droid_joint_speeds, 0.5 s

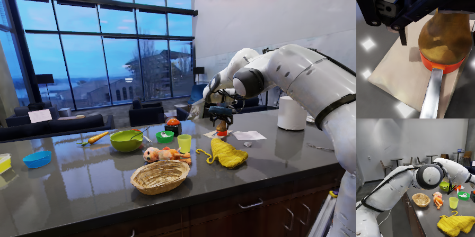R joints -11 53 -31 -71 29 129 25, 681 -429 52, 16 -12 -98, -93 -34 -10, 88. Camera 37 500 424, 73 -63 -26, -66 -75 -6

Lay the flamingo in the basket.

[0.14, -0.32, -0.02, -0.26, -0.08, -0.07, -0.20, 0.00]
